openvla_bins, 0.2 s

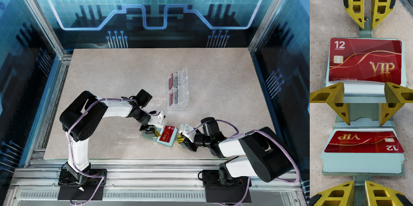R 116 171 964, -76 6 65, 34 -81 48, 10. L 25 131 977, 69 57 45, -34 80 -49, 44. Camera 933, -1 -51 -86

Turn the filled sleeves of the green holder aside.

128 128 128 128 128 128 28 129 129 128 128 128 128 120
